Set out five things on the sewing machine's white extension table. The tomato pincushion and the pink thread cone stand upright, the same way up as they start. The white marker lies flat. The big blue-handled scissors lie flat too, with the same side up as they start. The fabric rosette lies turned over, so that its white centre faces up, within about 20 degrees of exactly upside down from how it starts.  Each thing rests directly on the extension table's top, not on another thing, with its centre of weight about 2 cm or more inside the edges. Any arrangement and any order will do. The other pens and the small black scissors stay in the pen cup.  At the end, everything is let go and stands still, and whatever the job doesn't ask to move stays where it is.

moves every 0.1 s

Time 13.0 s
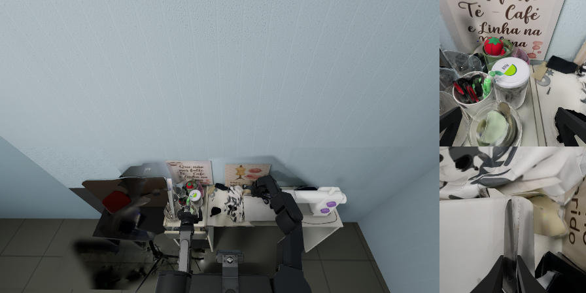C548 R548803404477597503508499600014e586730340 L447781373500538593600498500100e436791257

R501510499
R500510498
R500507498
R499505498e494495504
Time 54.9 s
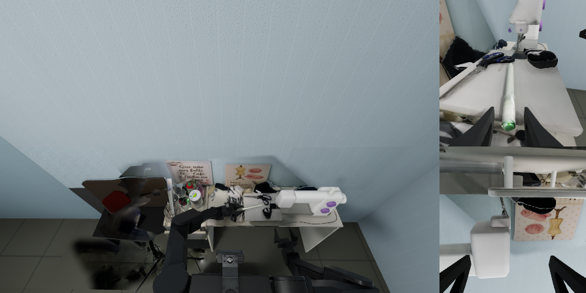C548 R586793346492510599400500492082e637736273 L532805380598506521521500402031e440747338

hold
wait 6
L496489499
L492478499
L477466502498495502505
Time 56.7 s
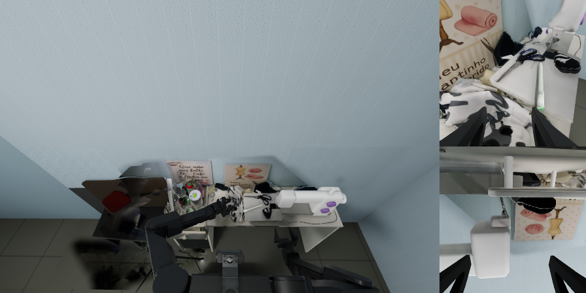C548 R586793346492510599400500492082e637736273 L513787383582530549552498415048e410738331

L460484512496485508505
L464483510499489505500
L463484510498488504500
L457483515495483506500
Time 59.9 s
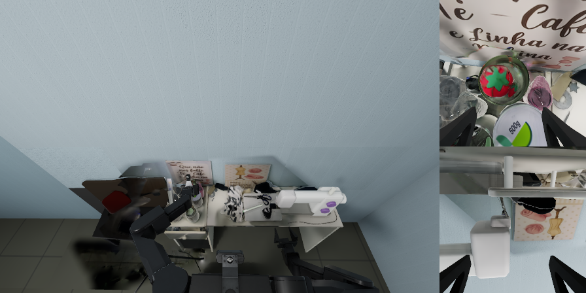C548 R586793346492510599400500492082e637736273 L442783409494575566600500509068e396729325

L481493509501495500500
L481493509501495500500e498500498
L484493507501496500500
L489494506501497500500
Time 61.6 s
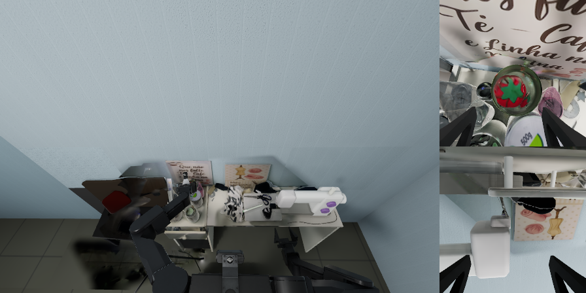C548 R586793346492510599400500492082e637736273 L436782413491575566599500513068e396729325

L495516516
L502520519
L509520516
L510519511
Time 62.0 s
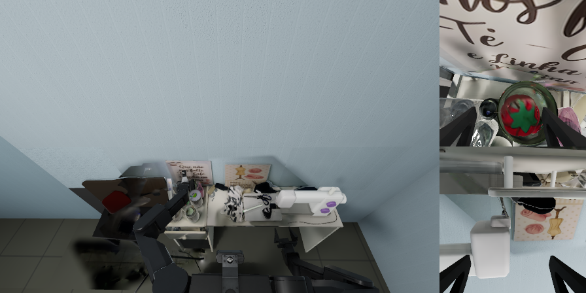C548 R586793346492510599400500492082e637736273 L433786420490574567599501514068e399730327

L509515506
L510511503
L513507501
L513506500
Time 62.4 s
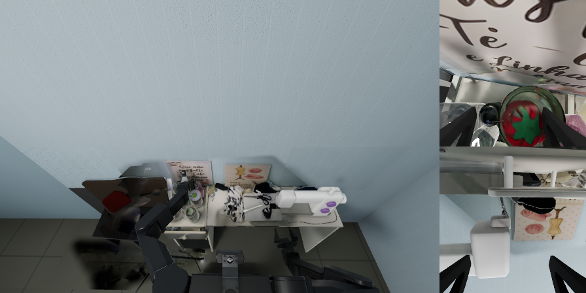C548 R586793346492510599400500492082e637736273 L432788421489574566599501515069e400731328

L514506500500502499495
L514506500500502499495
L514506499499502499490
L513506499499501499490
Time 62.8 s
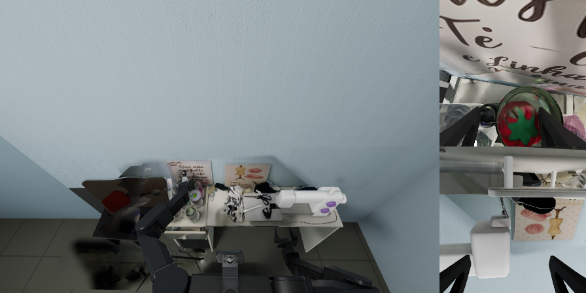C548 R586793346492510599400500492082e637736273 L432789422489574567599501515061e401731328

L510504499499501499490
L506502499499501500490
L501500500500500500490
L501499501500500500490
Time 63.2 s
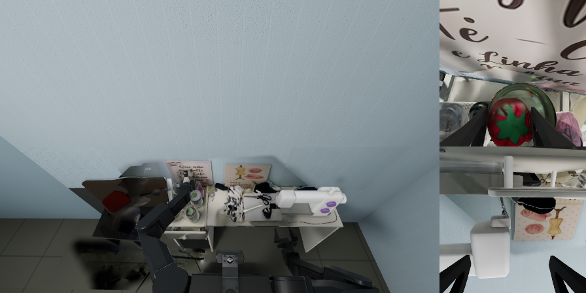C548 R586793346492510599400500492082e637736273 L435790421491574566599500514044e402732329

L501500500500500500490
L502499501500500500490
L502499500500500500490
L501499501500500500495
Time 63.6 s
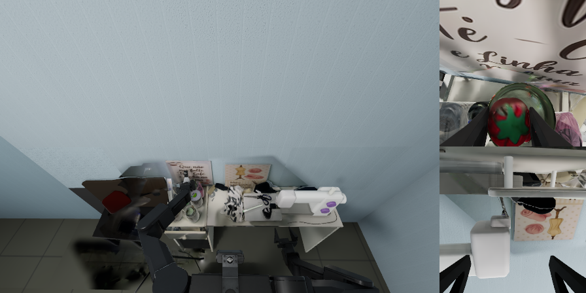C548 R586793346492510599400500492082e637736273 L435790421490574566599500514041e402732329

L501499500500500500495
L500496500500500500495
L501493500500500500505
L502486501
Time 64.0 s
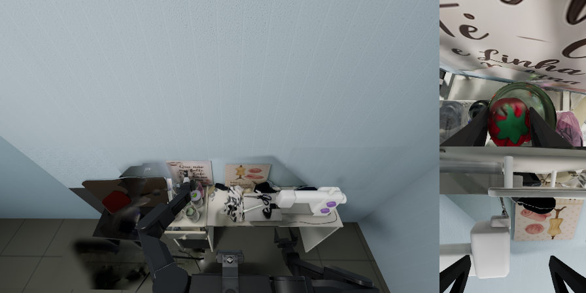C548 R586793346492510599400500492082e637736273 L435790421490575565599500515041e402732329

L502479502
L502468503
L499462502
L494473501e491491496
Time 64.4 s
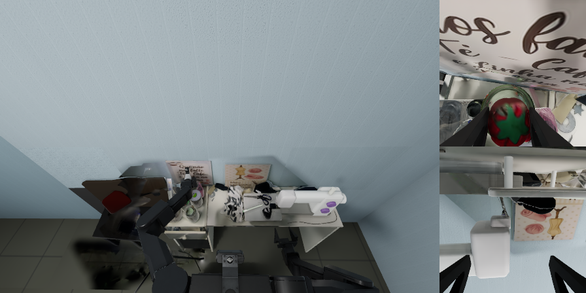C548 R586793346492510599400500492082e637736273 L439780422492575565599499513041e402728330

L489487500e492498494
L486497498
L486502496
L486500497
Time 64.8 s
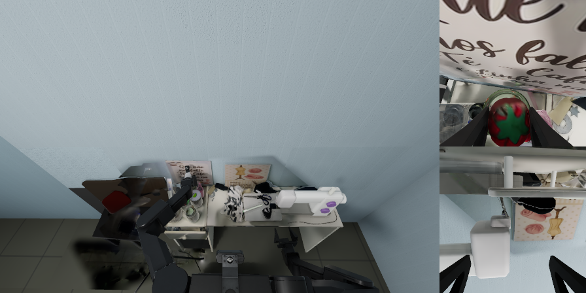C548 R586793346492510599400500492082e637736273 L440778422492575566599499513041e402727330

L486499497
L486499498
L486499498
L489499499
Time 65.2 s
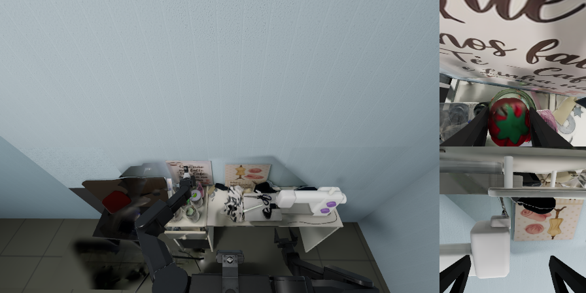C548 R586793346492510599400500492082e637736273 L437777422491575566599500514041e401727330

L495500500
hold
hold
L512500494500503500500
L525500489500506500500
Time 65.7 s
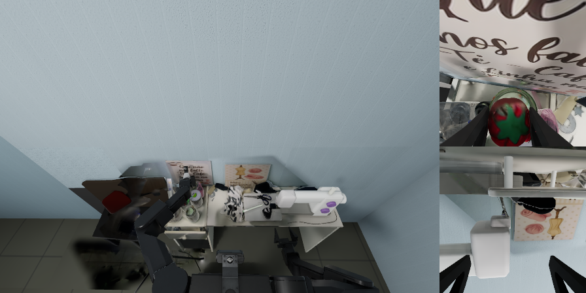C548 R586793346492510599400500492082e637736273 L439777421492574566599500512041e400727329

L537500485500509500500
L540501484500510500500
L544503484500510500500
L534503489500507500500
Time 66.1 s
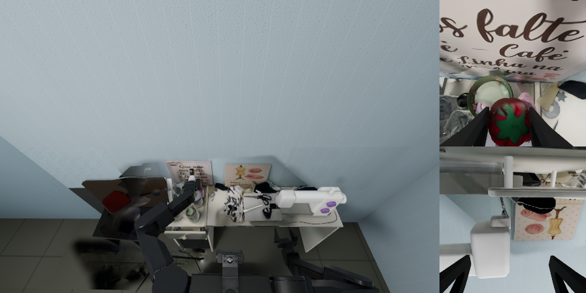C548 R586793346492510599400500492082e637736273 L448776415497574568600501504041e401728329

L539504489499508499500
L547503488499510499500
L558504486500513499500
L553503489500511498500e519513509
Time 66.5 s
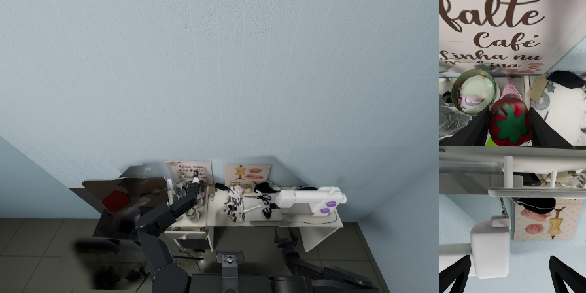C548 R586793346492510599400500492082e637736273 L456777412501574568600502496041e402729330

L555505489499511498500e521514509
L556506489499511497500
L563502489500513498500
L553501491500511498500
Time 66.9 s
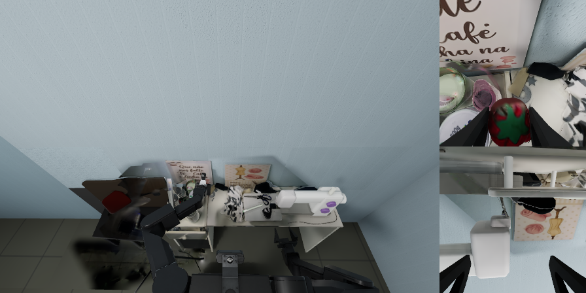C548 R586793346492510599400500492082e637736273 L466779409507574567599501488041e406732332

L553503491500511498500
L554503492500512499500
L563506490500514499500
L551503493500510499500
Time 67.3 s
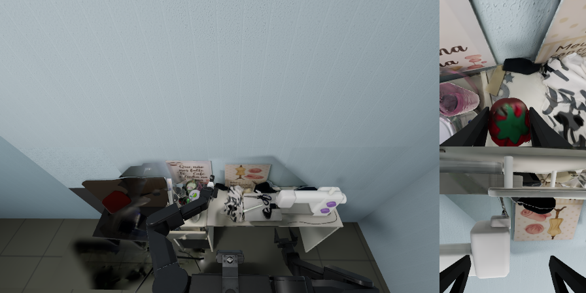C548 R586793346492510599400500492082e637736273 L481781406517574565597501474041e412734334

L547503493500509499500
L549505494500511499500e527511509
L559506492500513499500e532513510
L549506491498509497500
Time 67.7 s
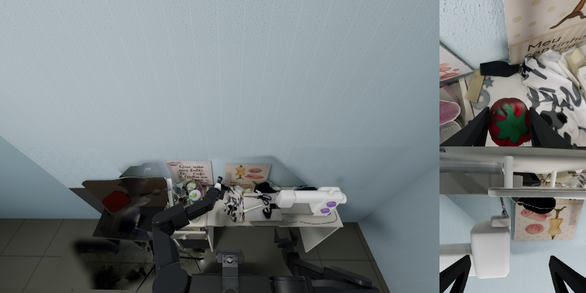C548 R586793346492510599400500492082e637736273 L492782404523574563593502464041e417736336

L546505492499509498500
L548504493500510499500
L558505491500512499500
L550502491500510499500
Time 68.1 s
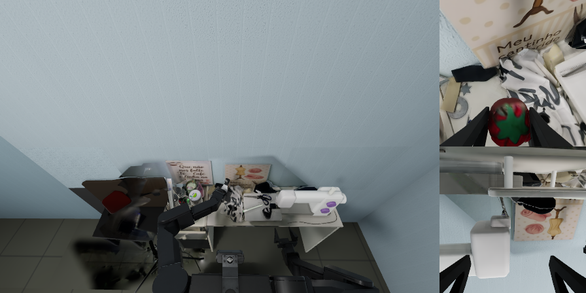C548 R586793346492510599400500492082e637736273 L505785402530575559589501454041e425738339

L545502492500509499500
L548504492500510499500
L558505489500512499500
L549502489500510499500
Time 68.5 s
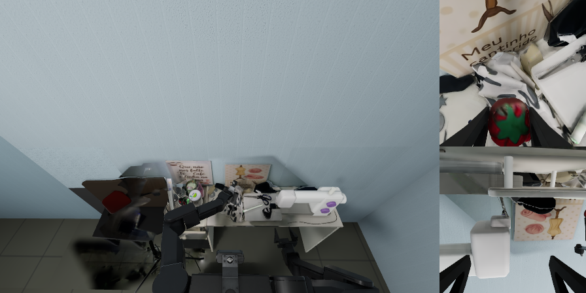C548 R586793346492510599400500492082e637736273 L515788400536575556584500445041e431739340

L545502491500509499500e531506505
L548503492500510499500e533506504
L557503490499510498500
L546501489499508498500
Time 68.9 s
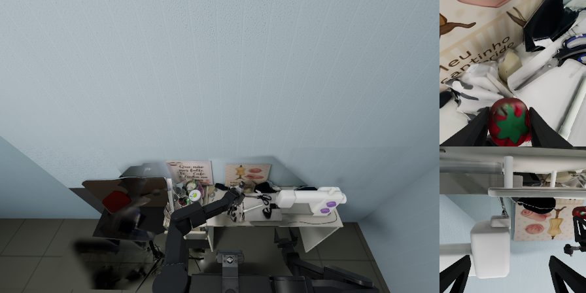C548 R586793346492510599400500492082e637736273 L527789399542575552577501436041e439740342

L537507491500506499500
L533513492500506500500
L537516488499506500500
L537512486499506499500
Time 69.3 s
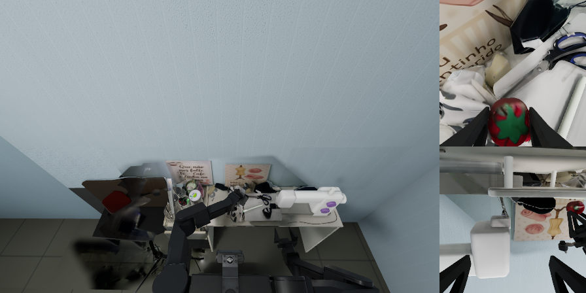C548 R586793346492510599400500492082e637736273 L534793399544574550574501433041e445741342

L530510489500505499500
L525509492500504499500
L523508491499503500500
L524506490
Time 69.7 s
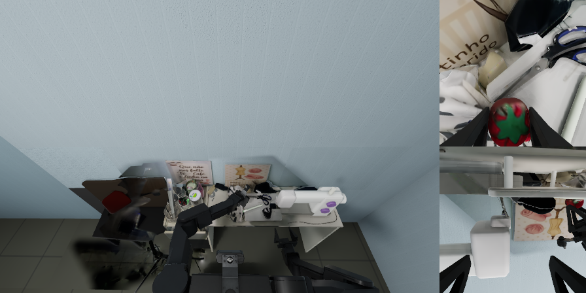C548 R586793346492510599400500492082e637736273 L536798398545575549573501432041e448743341

L526504489500504499500
L525505489500504498500
L524506489500503499500
L524503490500503499500
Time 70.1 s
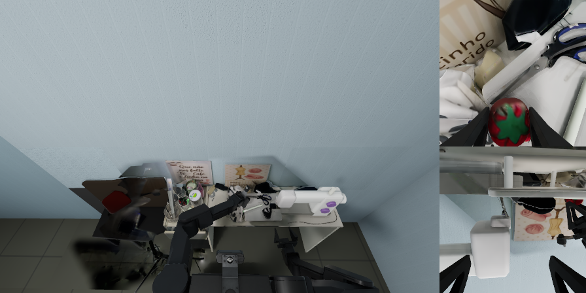C548 R586793346492510599400500492082e637736273 L537800398545574549573501432041e449744341

L524501489500504499500
L522501489499503499500
L522500489499503499500
L522500489499503499500
L522500489499503499500
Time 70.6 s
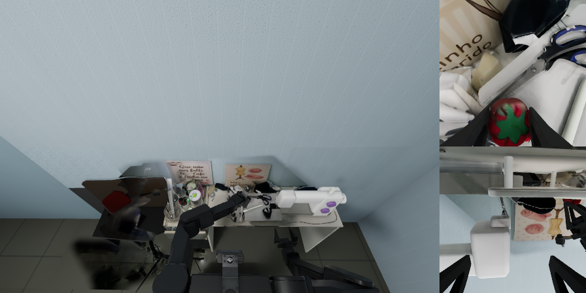C548 R586793346492510599400500492082e637736273 L539800398546574549572500431041e450744341

L518500490500503500500
L508502494
L502502497
L501501499
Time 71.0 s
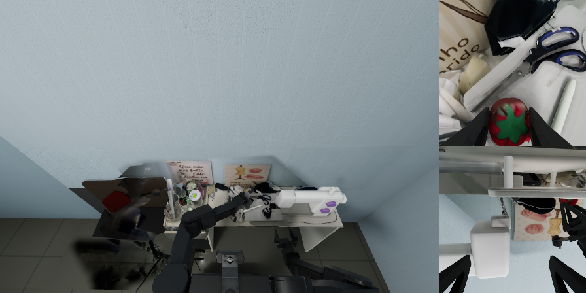C548 R586793346492510599400500492082e637736273 L542800396547574548571500430041e453744341

hold
hold
L501500499500500500521
L501500499500500500521
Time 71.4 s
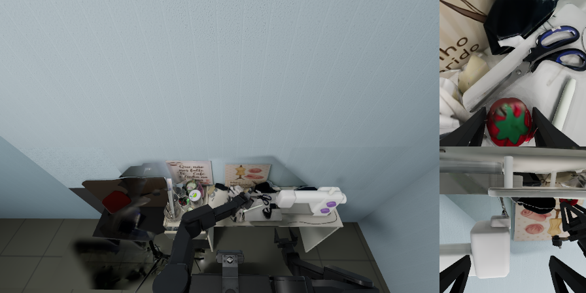C548 R586793346492510599400500492082e637736273 L542801395547574547571500429054e453744341

L501499500500500500514
L501496502
L501495503
L500496503
L500497502
L500498501
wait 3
L500489500
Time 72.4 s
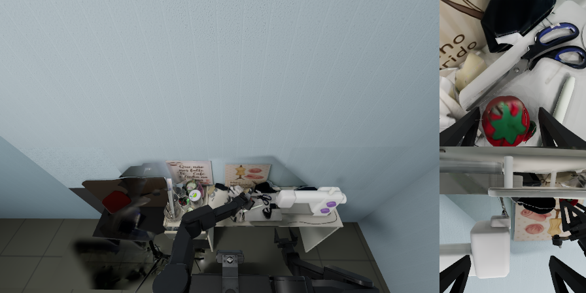C548 R586793346492510599400500492082e637736273 L542802395546575547571500430061e453744341

L500479500
L489465503500502500500
L474459507499502501500
L455471513498501503500
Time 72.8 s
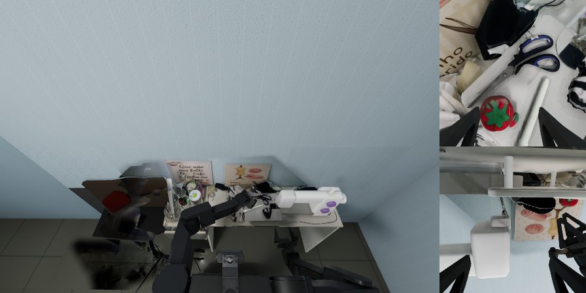C548 R586793346492510599400500492082e637736273 L543789392548577542567499425061e450739343

L438490519497499505500
L437499519497498506500
L441497515497499505500e459493495
L445492514497499505500e461492495
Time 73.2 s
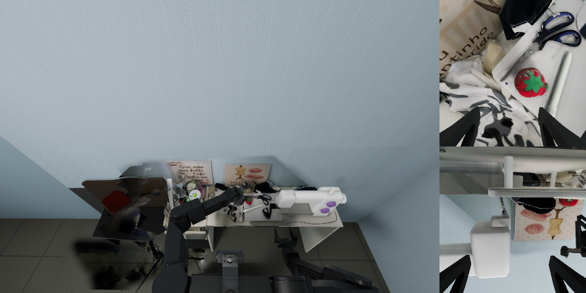C548 R586793346492510599400500492082e637736273 L529788394544582536564499423061e439735344

L444493515497498505500
L442495515497499506500
L441493516497498506500
L440493516497498506500
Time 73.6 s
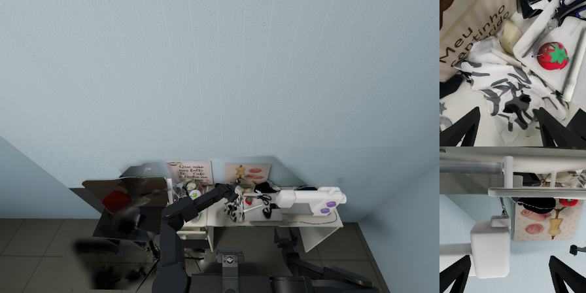C548 R586793346492510599400500492082e637736273 L515786397540587530561499421061e429731343

L440495516497498508500
L439497517497497510500
L439498518497497510500
L437501517496497513500e479488495
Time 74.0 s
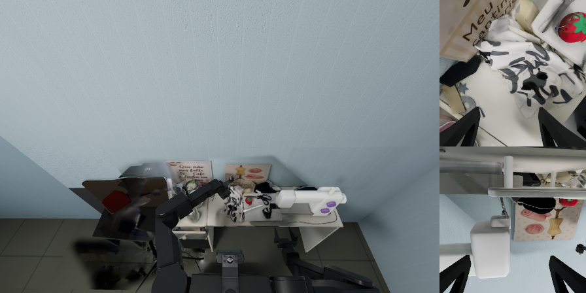C548 R586793346492510599400500492082e637736273 L499784399529593523557503418061e423724343

L436503517495497515500e483488496
L444501517497496511500
L443498519497495513500
L438501517496496517500
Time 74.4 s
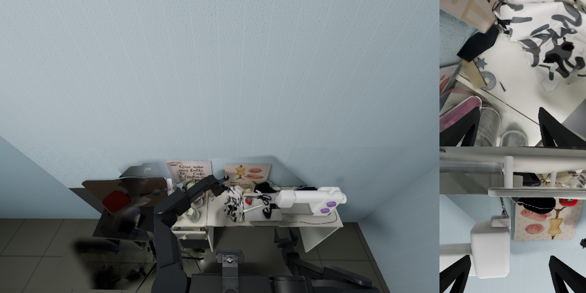C548 R586793346492510599400500492082e637736273 L488784403515597518554507416061e422721344

L450502515498496512500
L453502514498496512500
L449502512496498515500
L458501512497497512500
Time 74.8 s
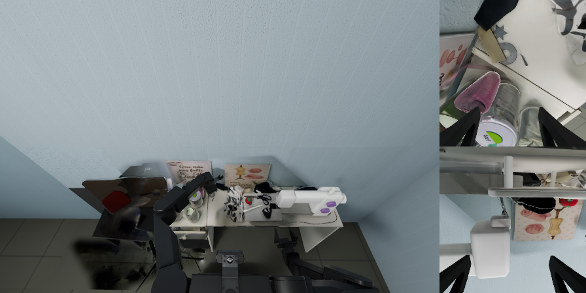C548 R586793346492510599400500492082e637736273 L473785406496599513551513415061e423716345

L463501513498497510500e505484504
L468504510497500511500e510485506
L470503511498499511500
L483501508499499507500
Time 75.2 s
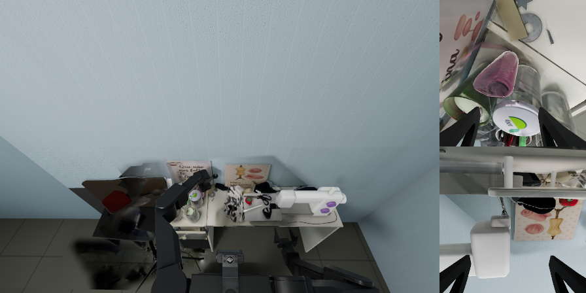C548 R586793346492510599400500492082e637736273 L460787410482598509550517415061e426712346

L489505506499500503495
L492508507500500502495
L491509506
L493509503e509497503
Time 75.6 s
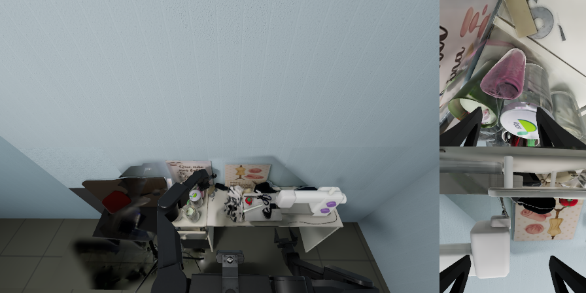C548 R586793346492510599400500492082e637736273 L457789412479597509550518415056e429712347

L493507503e508496503
L492506503500500503500
L495501506
L495503505
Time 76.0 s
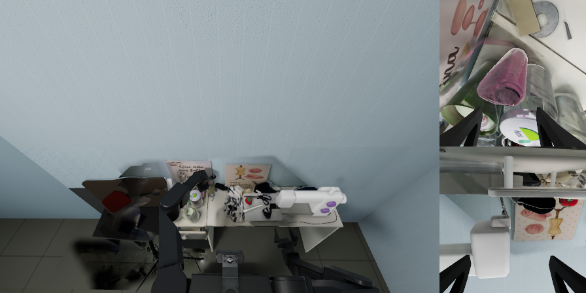C548 R586793346492510599400500492082e637736273 L456792413478597508549518415056e432712348

L495503504
L496502502
L498501501
hold
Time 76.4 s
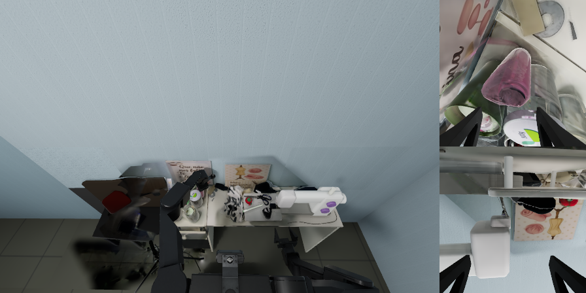C548 R586793346492510599400500492082e637736273 L455793414478597509550519415056e433712348

hold
hold
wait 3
L501504501499502500500
L502508501499504500500
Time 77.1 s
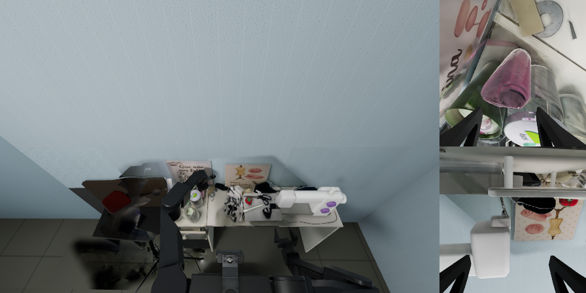C548 R586793346492510599400500492082e637736273 L455793415478597509547518414056e434713349

L501512503499503500500
L499515502
L496518501
L495518500
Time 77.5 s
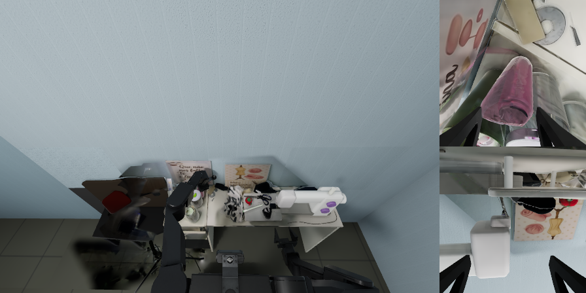C548 R586793346492510599400500492082e637736273 L456798416479597509545518412056e439715349

L496513500
L497508500
L498505499
L498505499
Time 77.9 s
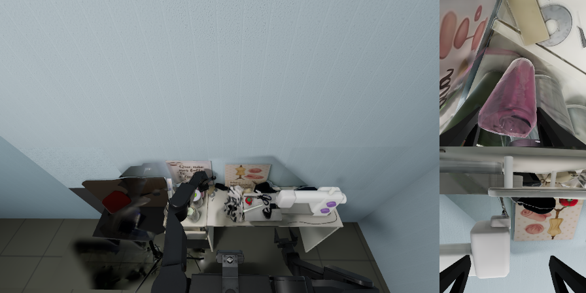C548 R586793346492510599400500492082e637736273 L455800417479597509545518413056e442716349

L499505498499501500495
L499504498499501500495
L499503498499500500490
L499503498500499500490
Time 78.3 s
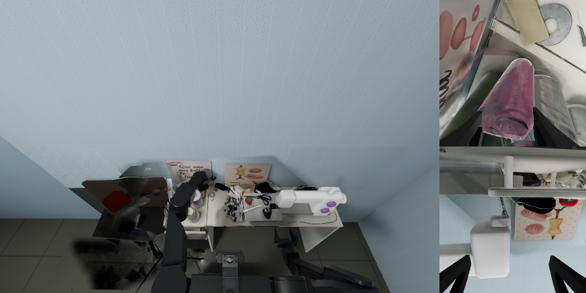C548 R586793346492510599400500492082e637736273 L455800417479597509544518412048e443716350

L500503498500499500490
L500503497499501500490
L499502498499500500490
L498502498499500500495
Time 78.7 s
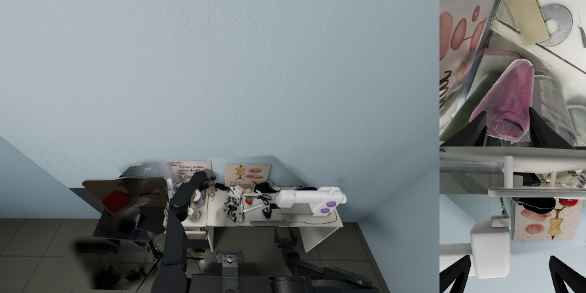C548 R586793346492510599400500492082e637736273 L455800417478597509545518412040e443716350

L500502499500500500495
L500498499500500500495
L499494499499500500505
L500483499
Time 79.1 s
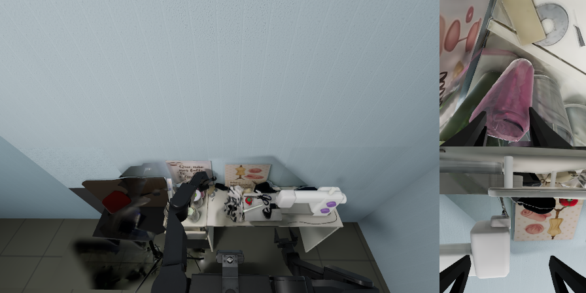C548 R586793346492510599400500492082e637736273 L456800415477597507544517412040e442716350

L498473501
L504462500
L498451503503497499500
L494463505503498498500
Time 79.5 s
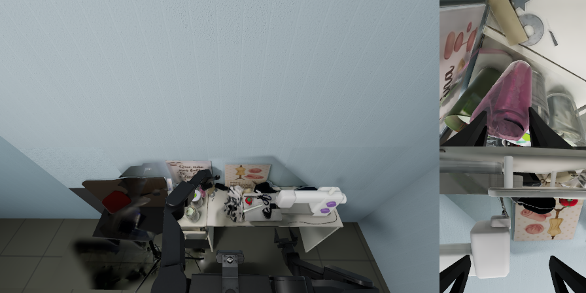C548 R586793346492510599400500492082e637736273 L462792413477597506543516411039e438712349

L492482505503499498500
L484493504502497500500
L481495503501497500500
L480495504501496500500
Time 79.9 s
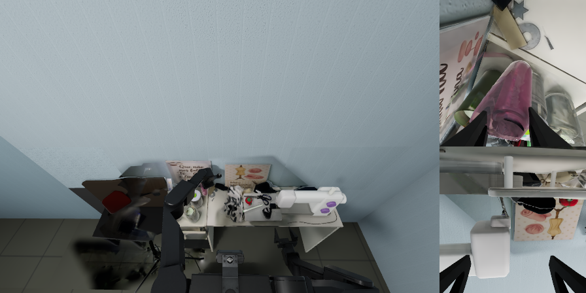C548 R586793346492510599400500492082e637736273 L464787414478597508542517411039e437709349

L480495504501496500500
L484495503501497500500
L493497502
L499498501
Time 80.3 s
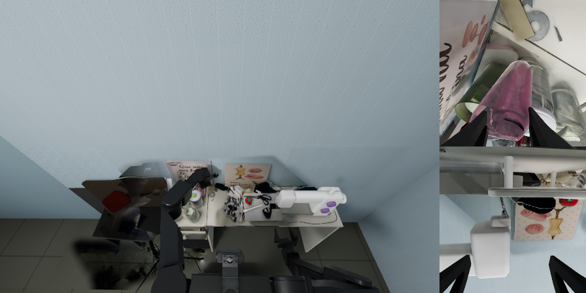C548 R586793346492510599400500492082e637736273 L460787414478597508544517412039e435709349

hold
hold
L510494496500503500500
L520488492500505500500
L530483488500508499500
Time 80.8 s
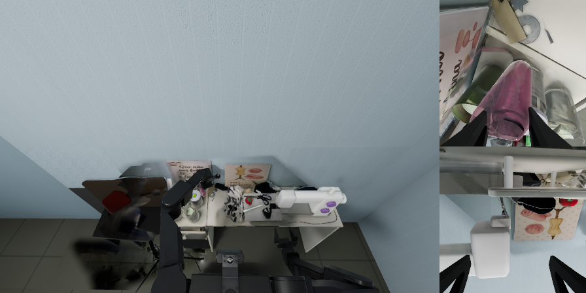C548 R586793346492510599400500492082e637736273 L464786411478597508541517410039e434708349

L534480488501509499500
L532481487501508499500
L532485485500508499500e507483502
L534487484500508500500e511482503
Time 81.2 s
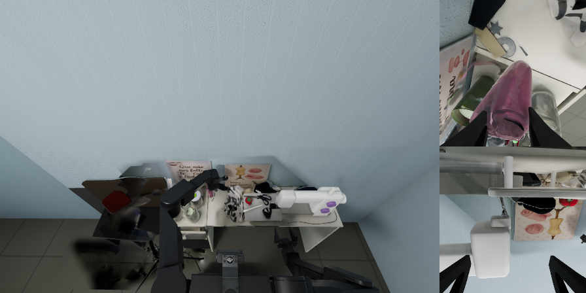C548 R586793346492510599400500492082e637736273 L476780406482598509534515407039e434705349

L531487485502509503500
L540493481500510501500
L544498477499511501500
L549497477500510500500e528487505
